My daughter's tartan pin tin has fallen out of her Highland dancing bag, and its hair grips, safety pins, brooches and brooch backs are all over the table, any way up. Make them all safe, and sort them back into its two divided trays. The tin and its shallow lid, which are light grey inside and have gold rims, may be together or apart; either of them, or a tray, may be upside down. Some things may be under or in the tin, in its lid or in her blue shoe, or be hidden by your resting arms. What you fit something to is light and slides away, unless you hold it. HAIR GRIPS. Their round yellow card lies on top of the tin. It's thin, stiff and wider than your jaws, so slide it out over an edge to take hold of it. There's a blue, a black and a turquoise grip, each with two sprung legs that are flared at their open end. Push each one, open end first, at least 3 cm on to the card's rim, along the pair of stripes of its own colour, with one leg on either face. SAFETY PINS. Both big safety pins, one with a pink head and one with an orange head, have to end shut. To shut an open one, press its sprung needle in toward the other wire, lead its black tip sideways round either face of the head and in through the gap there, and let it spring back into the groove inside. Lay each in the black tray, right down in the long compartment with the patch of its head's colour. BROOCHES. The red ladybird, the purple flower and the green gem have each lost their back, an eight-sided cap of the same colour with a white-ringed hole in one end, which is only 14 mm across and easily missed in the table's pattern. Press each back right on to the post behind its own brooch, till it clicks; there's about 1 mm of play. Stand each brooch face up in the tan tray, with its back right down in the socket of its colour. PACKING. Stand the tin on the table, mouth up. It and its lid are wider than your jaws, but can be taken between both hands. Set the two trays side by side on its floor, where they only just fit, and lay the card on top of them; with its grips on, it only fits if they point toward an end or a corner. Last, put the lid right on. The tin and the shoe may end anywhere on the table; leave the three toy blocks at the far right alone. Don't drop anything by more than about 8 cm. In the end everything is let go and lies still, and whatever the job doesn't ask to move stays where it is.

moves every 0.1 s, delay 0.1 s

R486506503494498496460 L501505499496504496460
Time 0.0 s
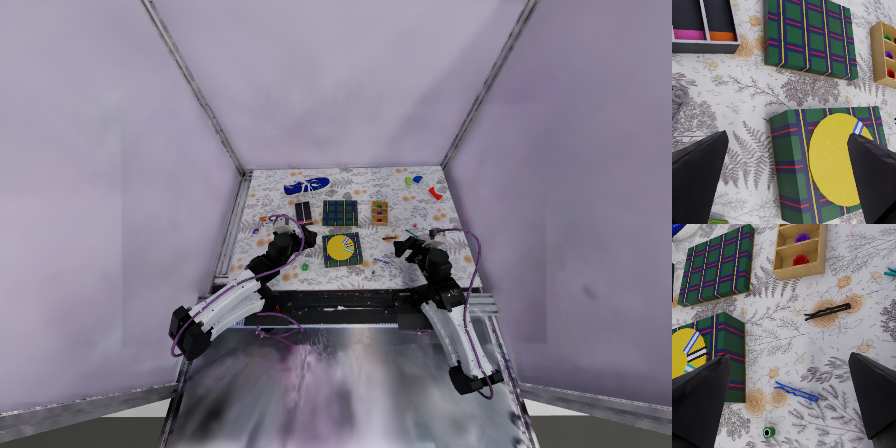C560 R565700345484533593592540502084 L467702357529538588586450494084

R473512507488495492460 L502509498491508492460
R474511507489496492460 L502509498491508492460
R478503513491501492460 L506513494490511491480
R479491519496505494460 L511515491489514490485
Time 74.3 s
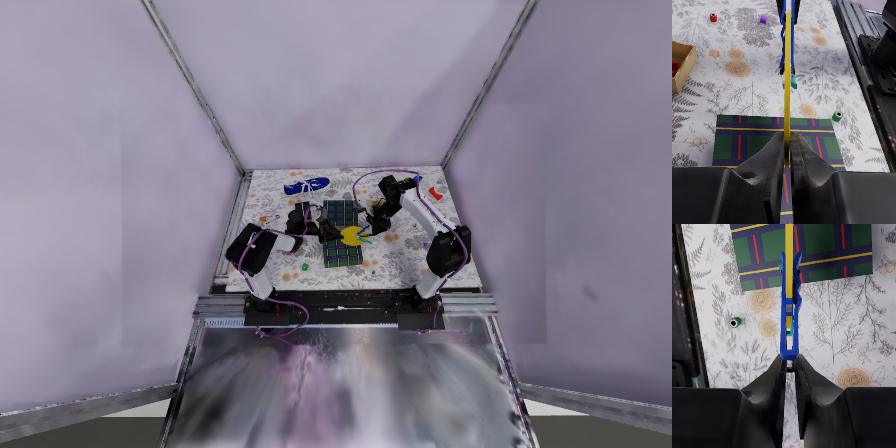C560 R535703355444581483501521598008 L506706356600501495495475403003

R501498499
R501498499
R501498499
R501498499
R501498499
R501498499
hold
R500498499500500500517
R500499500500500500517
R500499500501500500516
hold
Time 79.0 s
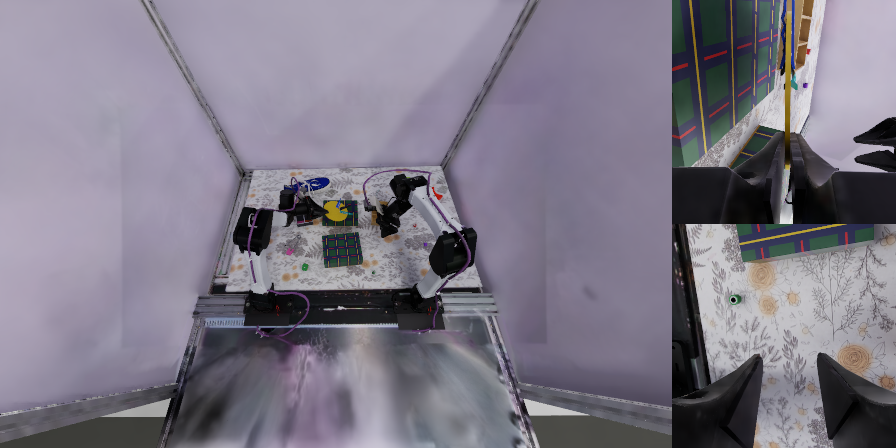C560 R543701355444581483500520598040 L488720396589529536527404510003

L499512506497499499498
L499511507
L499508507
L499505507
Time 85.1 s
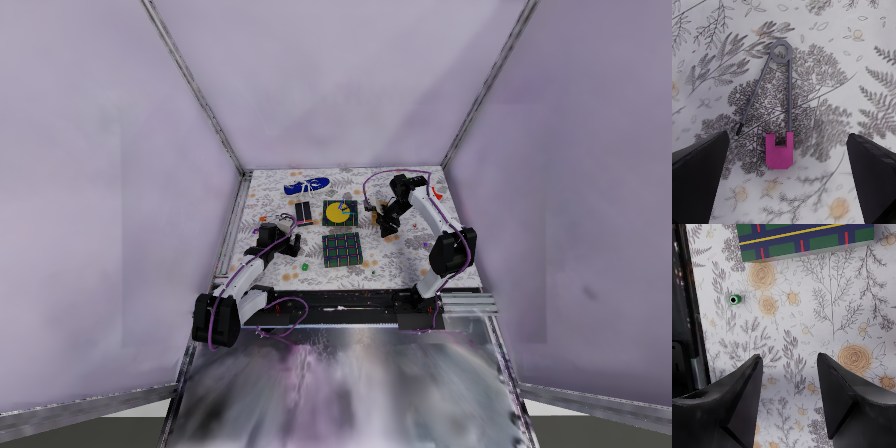C560 R543701355444581483500521598040 L447727358532569564591495460083

L493510494500500505500
L493510493499499504500
L493510493499499504500
L494508494499499503500
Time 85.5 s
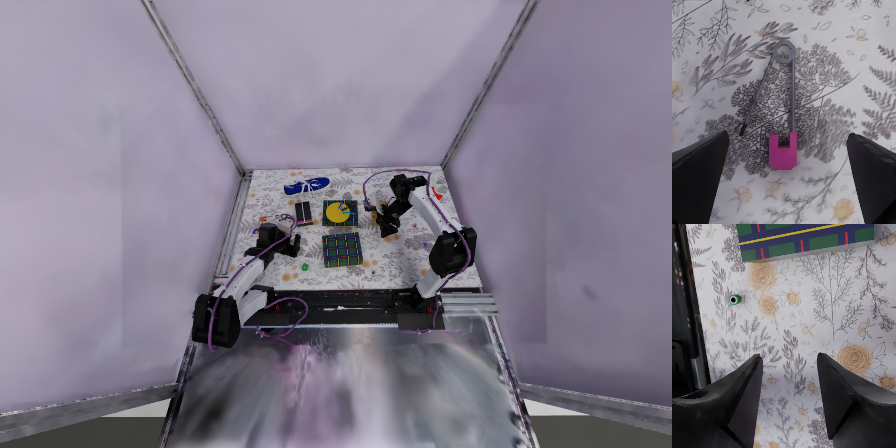C560 R543701355444581483500521598040 L446728358531570565591496460083

L496505496
L498503498
L499502499
hold
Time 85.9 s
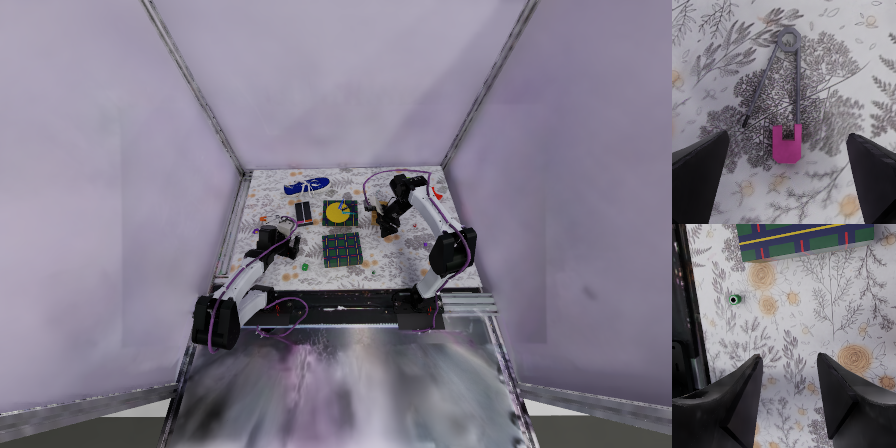C560 R543701355444581483500521598040 L445729357529570565592498460083

hold
hold
L499507496499500500460
L498512493499500500460
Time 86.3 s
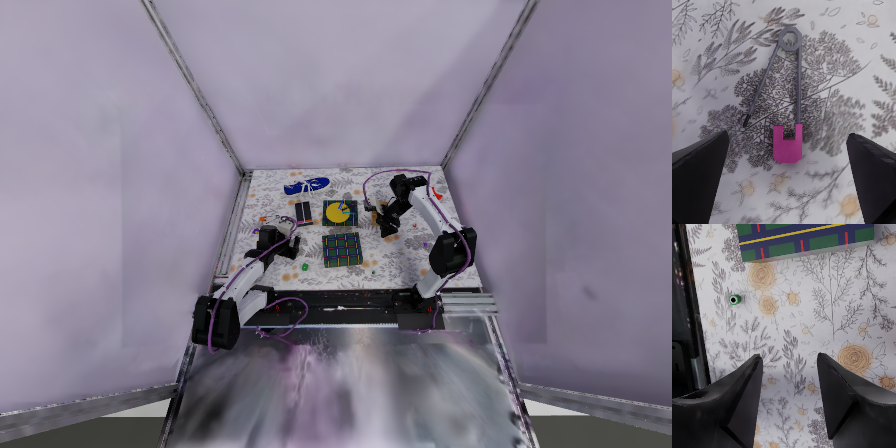C560 R543701355444581483500521598040 L445730357529571565592498460077

L497515492499500500466
L498508496500500500493
L499504500
L500502502
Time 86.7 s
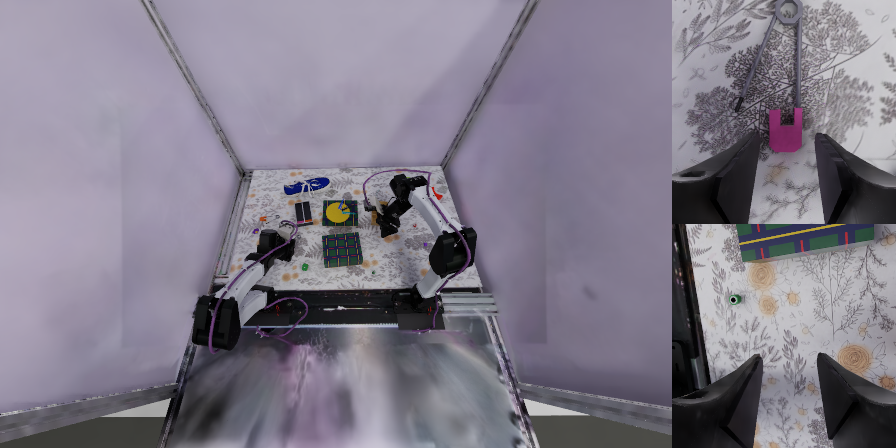C560 R543701355444581483500521598040 L444734353528573562592498461038

L500505501
L500505501
L500505502
L500506503
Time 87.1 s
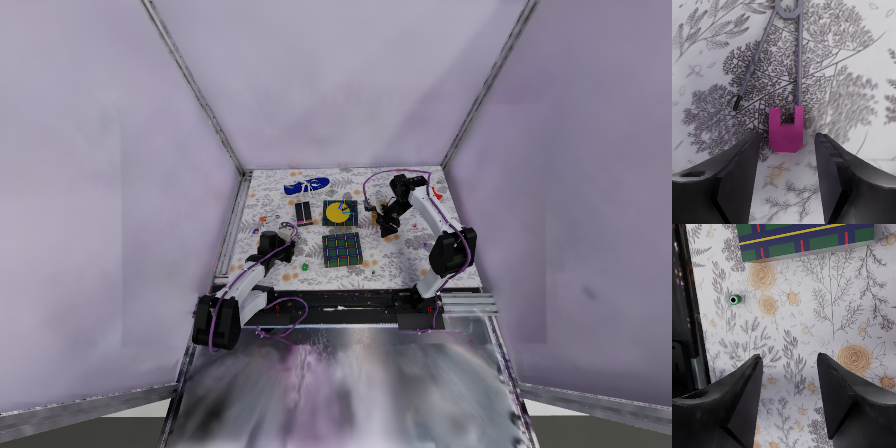C560 R543701355444581483500521598040 L444736353528572563592498461038

L500506503
L500504502
L501501503
L501499503
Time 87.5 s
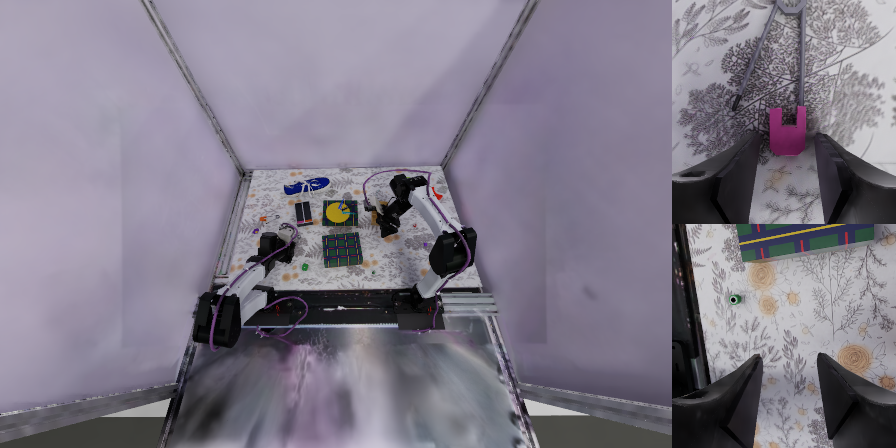C560 R543701355444581483500521598040 L443738353528572563592499461038

L501500502
hold
hold
hold
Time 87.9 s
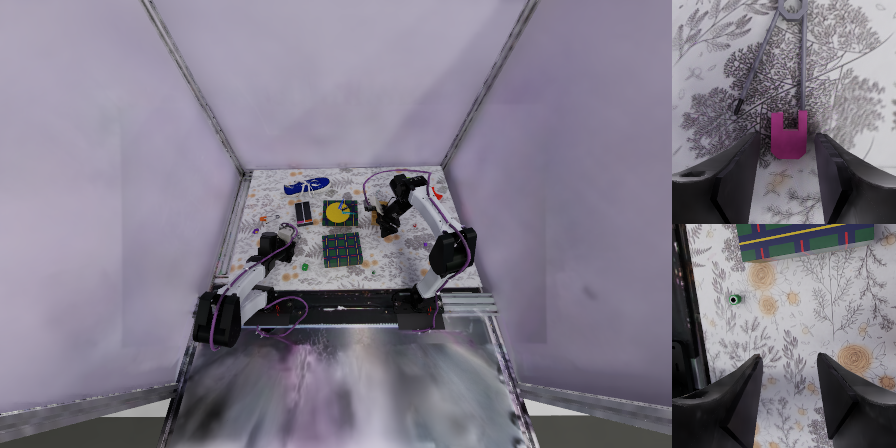C560 R543701355444581483500521598040 L443738354528571564592499461038

hold
hold
hold
L501500499500501500461
L501500499500501500461
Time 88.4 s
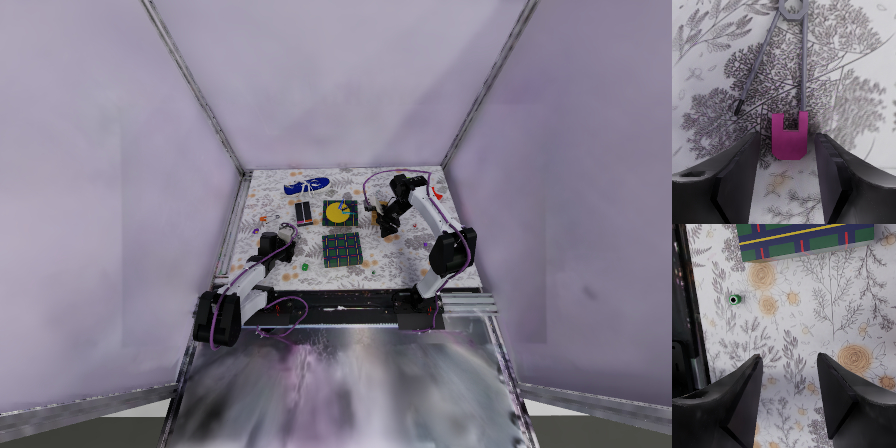C560 R543701355444581483500521598040 L443738354528571564592499461024

L501500499500501500476
L501500499500500499477
L501500499500500499477
hold
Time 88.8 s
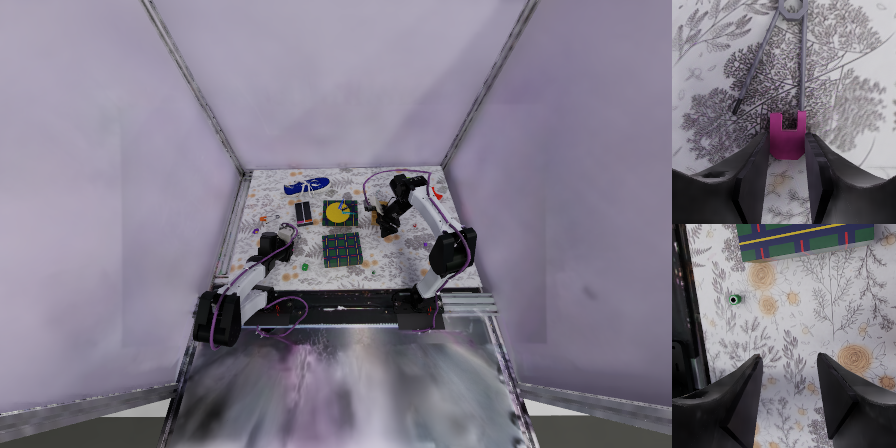C560 R543701355444581483500521598040 L443738354528571564592499461024

hold
hold
hold
hold
hold
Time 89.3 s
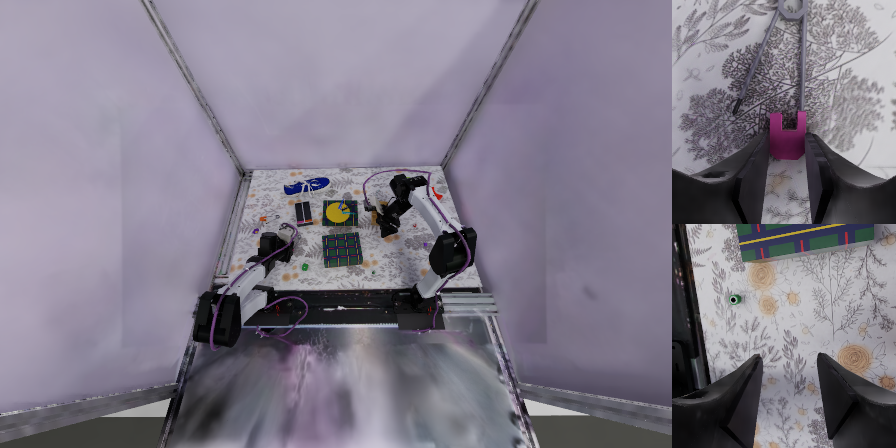C560 R543701355444581483500521598040 L444738354529571564592499460024

hold
R497500509499503503484 L506488507499502495490
R494499519499506507484 L512476514498504491490
R491498528499509511488 L518464521498506487490
R492498522499507510500 L517467520499505489490
